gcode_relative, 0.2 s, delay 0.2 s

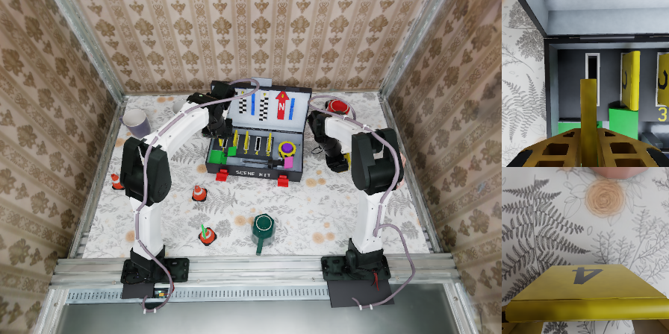R 368 -320 42, 2 -55 -83, -100 2 -4, 55. L 430 114 125, 35 -2 -94, -12 -99 -2, 7. Camera -159 8 901, 51 0 -86, -1 -100 -1

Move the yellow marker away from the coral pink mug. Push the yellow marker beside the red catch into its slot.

T1 G91 G1 X-0.9 Y0.1 Z-1.7 A-0.1 B0.1 C-0.2 S44.9
T2 G91 G1 X2.3 Y-0.2 Z-5.0 A0.0 B0.0 C0.0 S0.0
